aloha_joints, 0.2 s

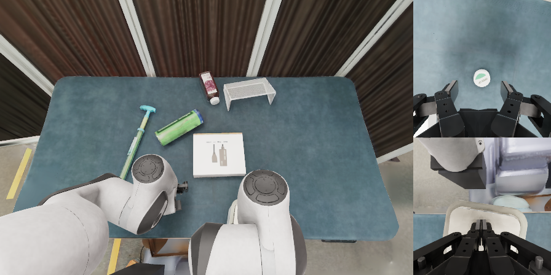R joints -13 -46 43 -166 28 109 136, 217 -143 190, -24 -12 -96, -2 99 -11, 1. L joints -22 2 1 -162 0 163 103, 345 121 61, 0 1 -100, -19 98 1, 61. Camera 223 -17 863, 39 2 -92, 4 -100 -1
[-0.386, 0.030, 0.024, -2.820, 0.008, 2.843, 1.798, 0.72, -0.229, -0.801, 0.750, -2.893, 0.494, 1.904, 2.381, 0.02]

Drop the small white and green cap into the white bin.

[-0.382, 0.078, 0.023, -2.823, -0.020, 2.897, 1.828, 0.62, -0.230, -0.887, 0.667, -2.819, 0.428, 1.741, 2.373, 0.00]
